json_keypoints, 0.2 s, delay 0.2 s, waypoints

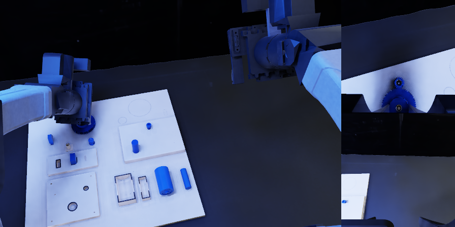R 337 -247 228, 74 2 -68, 2 -100 0, 74. L 437 139 33, 60 -15 -79, -24 -97 0, 30. Camera -122 5 725, 61 -11 -78, -18 -98 0
{"right": {"points": [248.2, -249.6, 308.9, 335.6, -200.3, 228.0, 337.6, -294.3, 227.5]}, "left": {"points": [365.5, 156.2, 127.5, 431.3, 114.5, 32.9, 443.1, 162.8, 32.9]}}

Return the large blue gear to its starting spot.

{"right": {"points": [248.3, -249.6, 308.6, 335.4, -200.2, 227.5, 337.5, -294.2, 227.0]}, "left": {"points": [365.8, 156.5, 147.3, 433.9, 128.2, 52.1, 438.9, 147.6, 52.1]}}
